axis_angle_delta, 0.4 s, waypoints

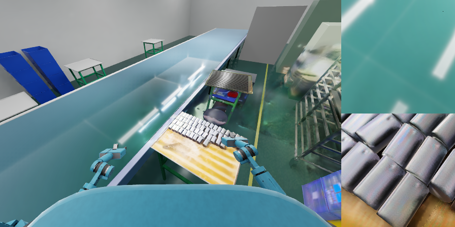R 589 -418 135, 73 -2 -68, -1 -100 1, 72. L 534 418 96, 74 1 -68, 1 -100 0, 72. Base. Camera 58 0 905, 73 2 -68, 0 -100 -3

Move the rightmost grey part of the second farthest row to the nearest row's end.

right position: 0.0 0.0 0.0; rotation: -0.81 0.10 -0.58 0.1
left rotation: 0.88 0.22 0.42 0.1
base: 1.8 -0.7 1.9
